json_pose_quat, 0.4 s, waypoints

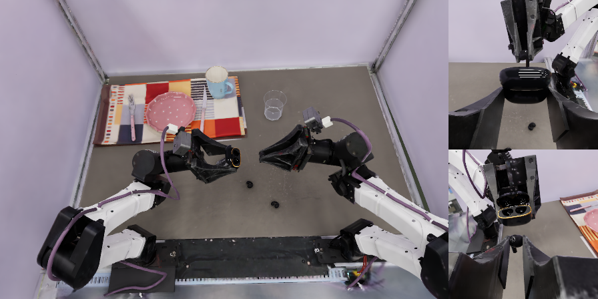R 176 -48 301, 8 98 18, 98 -5 -19, 17. L 173 38 288, 0 -97 25, -100 1 1, 54. Camera -179 29 951, 50 3 -87, -1 -100 -5
{"right": {"position": [0.176, -0.048, 0.301], "rotation": [0.573, -0.512, -0.384, -0.512], "gripper": 0.017}, "left": {"position": [0.173, 0.038, 0.288], "rotation": [0.563, 0.435, -0.432, 0.555], "gripper": 0.054}}

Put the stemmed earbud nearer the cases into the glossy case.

{"right": {"position": [0.165, -0.046, 0.328], "rotation": [0.559, -0.440, -0.433, -0.554], "gripper": 0.011}, "left": {"rotation": [0.563, 0.436, -0.431, 0.555], "gripper": 0.013}}
